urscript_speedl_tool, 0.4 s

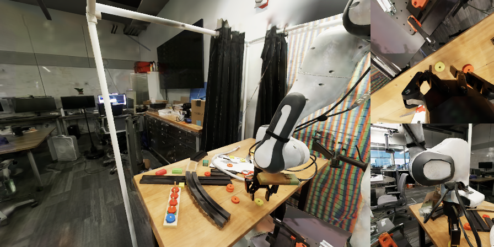R 325 495 540, 0 100 0, -100 0 5, 59. Camera 524, -1 24 97, 100 3 0

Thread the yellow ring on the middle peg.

speedl(in_tool([-0.005, -0.001, 0.025, 0.00, 0.00, 0.00]), a=5)
rq_move(78)
